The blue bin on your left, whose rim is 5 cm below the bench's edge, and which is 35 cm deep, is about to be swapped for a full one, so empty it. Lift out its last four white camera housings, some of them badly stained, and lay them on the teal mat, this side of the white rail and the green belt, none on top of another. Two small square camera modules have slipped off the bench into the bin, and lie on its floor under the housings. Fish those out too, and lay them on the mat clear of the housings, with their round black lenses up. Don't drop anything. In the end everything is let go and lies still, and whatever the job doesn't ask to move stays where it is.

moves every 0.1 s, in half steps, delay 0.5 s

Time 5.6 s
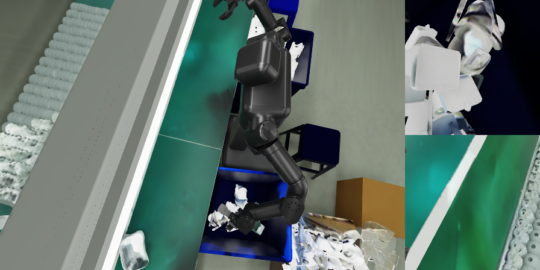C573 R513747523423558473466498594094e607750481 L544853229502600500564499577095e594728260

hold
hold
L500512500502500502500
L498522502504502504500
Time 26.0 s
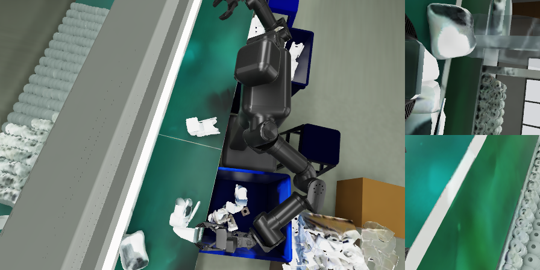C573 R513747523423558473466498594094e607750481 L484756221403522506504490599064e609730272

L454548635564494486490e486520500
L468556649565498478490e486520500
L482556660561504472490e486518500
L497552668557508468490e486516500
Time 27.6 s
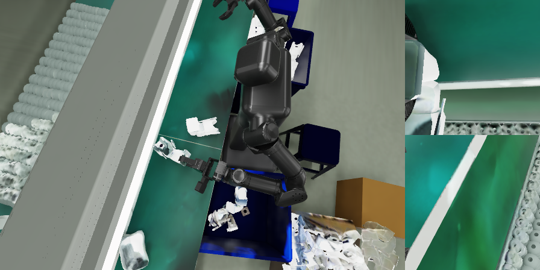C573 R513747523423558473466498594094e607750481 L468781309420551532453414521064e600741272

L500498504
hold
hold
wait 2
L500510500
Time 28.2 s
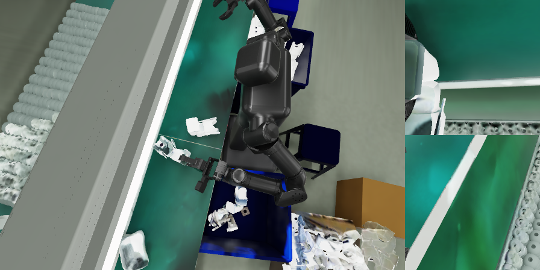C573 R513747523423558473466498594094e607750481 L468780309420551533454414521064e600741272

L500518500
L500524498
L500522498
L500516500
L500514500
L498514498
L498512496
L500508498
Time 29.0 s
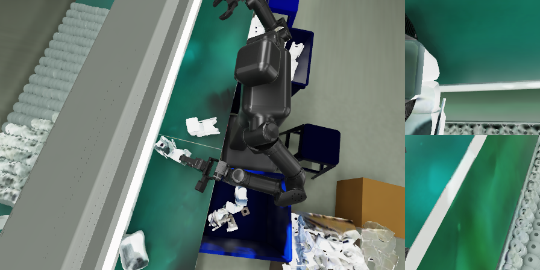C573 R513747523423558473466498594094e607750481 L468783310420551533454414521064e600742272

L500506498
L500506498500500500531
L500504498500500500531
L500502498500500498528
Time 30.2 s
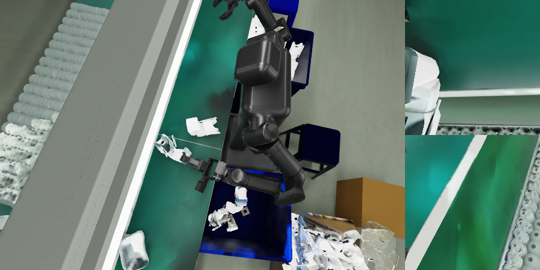C573 R513747523423558473466498594094e607750481 L468787310420550533454414521095e600742272

L516488492
L520484493
L514488492
L506494496
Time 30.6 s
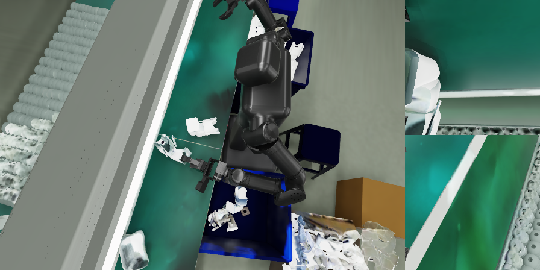C573 R513747523423558473466498594094e607750481 L469786309420551533454414521095e601742272

hold
hold
hold
hold
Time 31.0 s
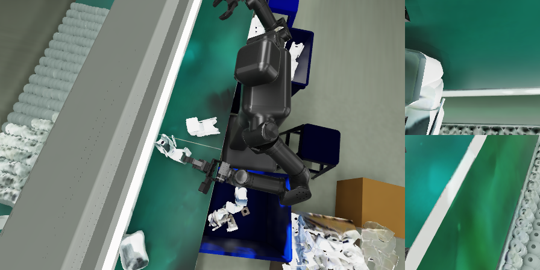C573 R513747523423558473466498594094e607750481 L472784308420551533453414521095e604739273

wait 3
L500500494496502502500e500496498
L505498476486506508500e506484496
L511498452472510511500e514470494
L526500433460516513500e520454493
L542506421450524513500e526440493
L562518410444532504500e526428493
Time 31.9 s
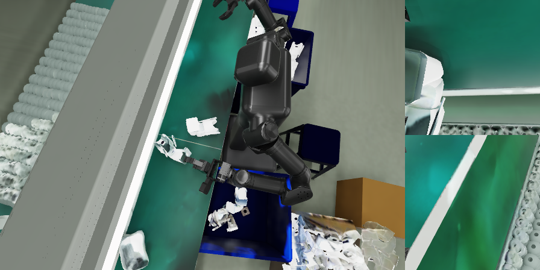C573 R513747523423558473466498594094e607750481 L473783308420551533454414521095e605737273

L583528400442538494500e524420493
L603536389440540484500e520414495
L621536377443538472500e516410496
L636528368449534465500e510410498
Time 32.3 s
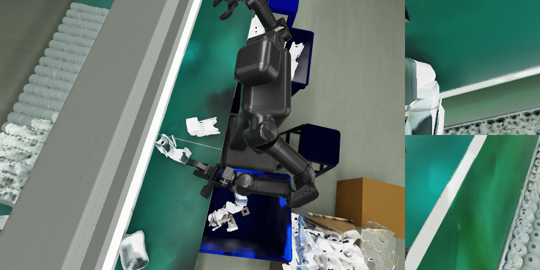C573 R513747523423558473466498594094e607750481 L476782299419549531466417544095e608730272

L636512362457528461500e504416498
L630496367463520459500e498424500
L609480381469514463500e496436500
L583476408477508471500e496452502
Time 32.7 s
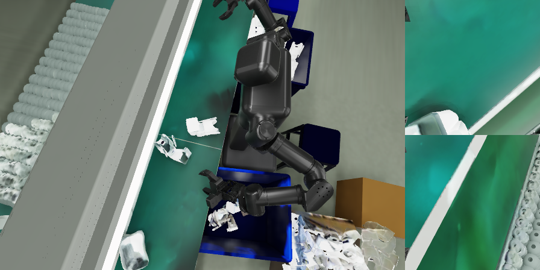C573 R513747523423558473466498594094e607750481 L494788280431566530482444581095e613715271

L550482443486502484500e498470502
L521492477494500494500e500488502
L506498492
hold
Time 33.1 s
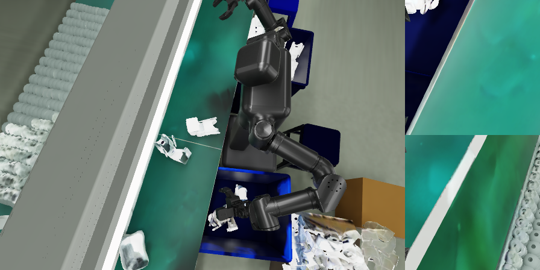C573 R513747523423558473466498594094e607750481 L521790255457588519488474596095e614699271

hold
hold
L500506496e498504498
L500522492502498500500e496516492
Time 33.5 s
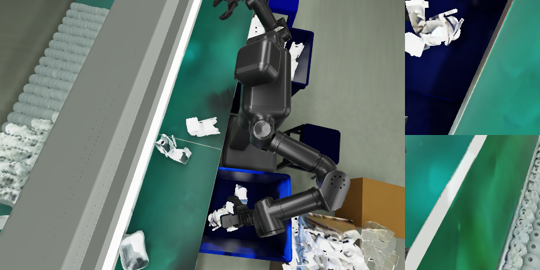C573 R513747523423558473466498594094e607750481 L530787245467593512488483598095e613694271

L500548490506498500500e492534486
L500572488508496500500e488552482
L502596490508496498500e485566480
L504618496510500496500e479576477
L508636504510504494500e471582477
L514646514508506490500e463584479
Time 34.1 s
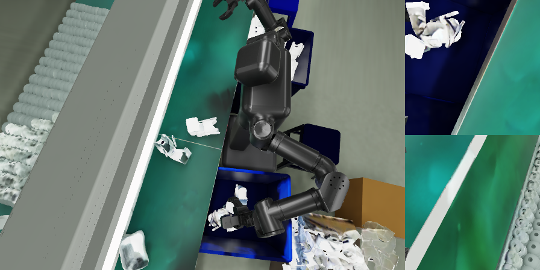C573 R513747523423558473466498594094e607750481 L530790244467594512488483598095e613696271

L519652523508510486500e455584481
L523650529506518484500e447582481
L527644529503524480500e442576482
L531632525499528478500e438568486
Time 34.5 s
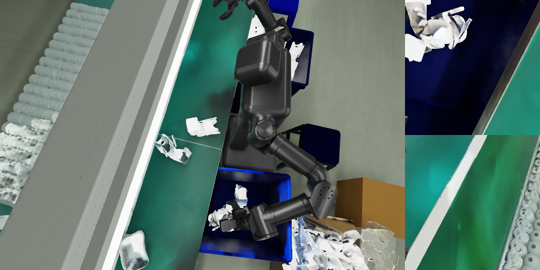C573 R513747523423558473466498594094e607750481 L531810241469594517487479597095e609709266

L532616517497530480500e438560488
L534598507495532480500e442550490
L534580495493532480500e444540490
L526562487492528484500e450530493
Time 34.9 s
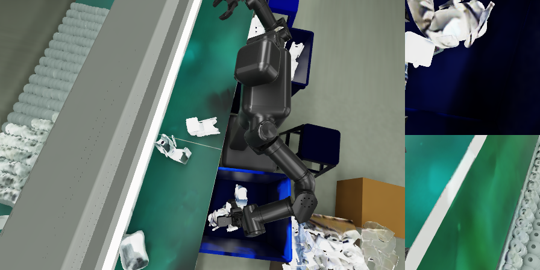C573 R513747523423558473466498594094e607750481 L536840244481596522495477597095e600724262

L522544483494524486500e460522495
L518530482494520490500e470516497
L508516488496512494500e482508498
L504506496e492504498
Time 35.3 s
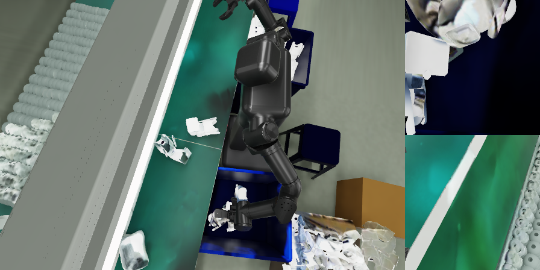C573 R513747523423558473466498594094e607750481 L544862245501598520513480597095e588735260

hold
hold
hold
hold
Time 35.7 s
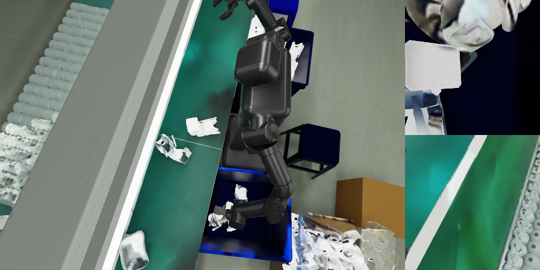C573 R513747523423558473466498594094e607750481 L548870242512598515526483595095e581740259

L500512500
L500524502496500500500
L498518504
L500518506
L500522502
L502520504
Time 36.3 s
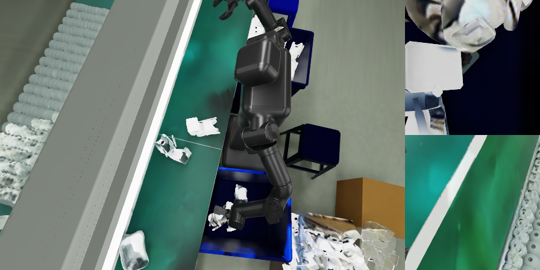C573 R513747523423558473466498594094e607750481 L548870241513598514527483595095e580740259

L502518504
L502518502
L502518504
L500512504
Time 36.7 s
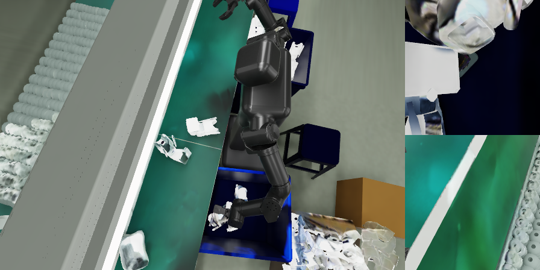C573 R513747523423558473466498594094e607750481 L548874242513598512527484595095e579743260

L500506504500500500460
L500502502500500500460
L500502502500500500460
L500500502500500500460
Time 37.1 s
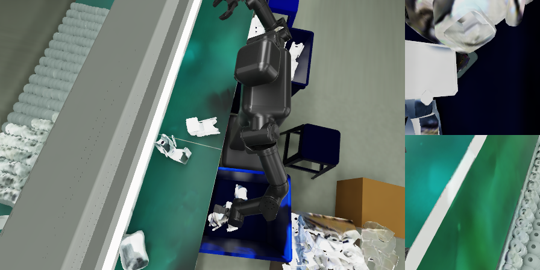C573 R513747523423558473466498594094e607750481 L549878242513598512527485595095e578746262

L500500502500500500460
L500500502500500500460
L500500500500500502460
L500488500
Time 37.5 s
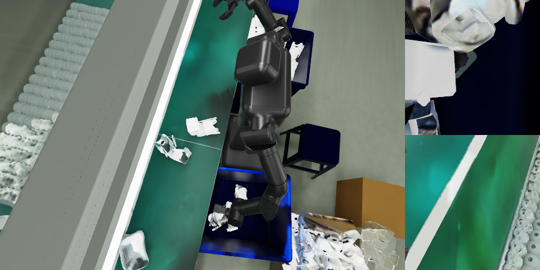C573 R513747523423558473466498594094e607750481 L549879242513598512527485595068e577747262

L500476500
L498476498
L496474496
L498470498
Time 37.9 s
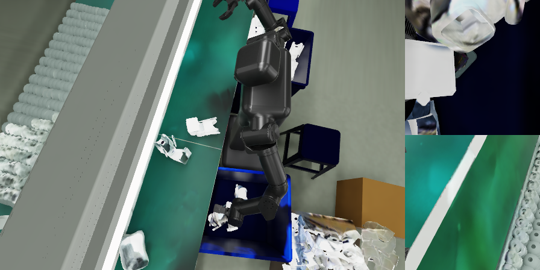C573 R513747523423558473466498594094e607750481 L549879242513598512527485595061e578747262

L498474496
L498486496
L498494498
hold
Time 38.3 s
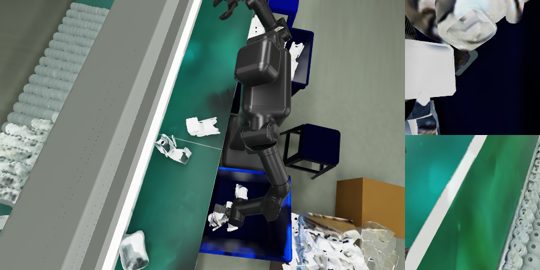C573 R513747523423558473466498594094e607750481 L549875243513598512528485595061e580744261

hold
hold
hold
hold
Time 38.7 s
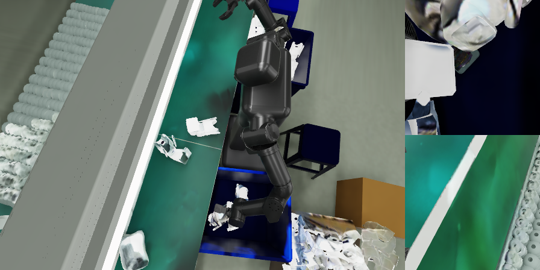C573 R513747523423558473466498594094e607750481 L549872243513598512528485595061e581741260

hold
hold
Le500500500
L496496500500506502490e506498502
L488488498498514506490e518494502
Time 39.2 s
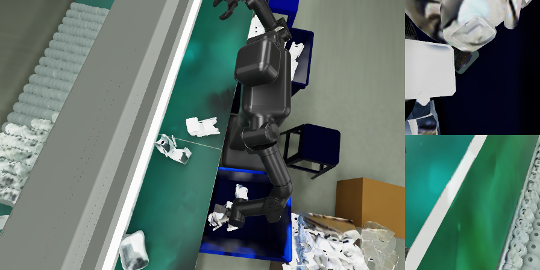C573 R513747523423558473466498594094e607750481 L549872243512598512528485595061e582741260

L482478498496518512490e530488507
L478468495494522514490e540482507
L476456489490528516490e546476509
L468442483486534518490e552470511
L467426475484536518490e556462514
L463408467478538517490e558454516
L461390459472542517490e560446518
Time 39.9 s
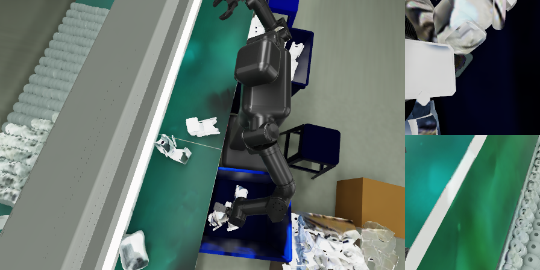C573 R513747523423558473466498594094e607750481 L546868241508599508538489592061e585739261

L461374457468546515490e557438520
L461360455464548511490e555432520
L461350459460548509490e549428521
L463346467456548505490e545424523
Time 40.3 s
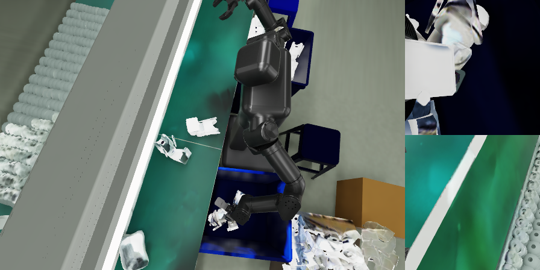C573 R513747523423558473466498594094e607750481 L539855237496600496560506580061e596732263

L465344475454548501490e537424525
L464348487454546499490e531424525
L466358495456544495490e523428523
L470374505460540493490e517434522
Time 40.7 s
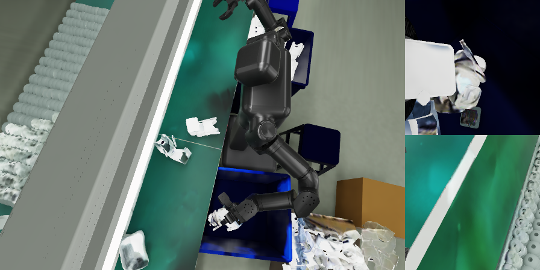C573 R513747523423558473466498594094e607750481 L530829228482595475581529551061e607720267

L472392509464534493490e513442520
L478414513470528493490e508452516
L484436514476520493490e506464512
L492462508486512496490e504478508
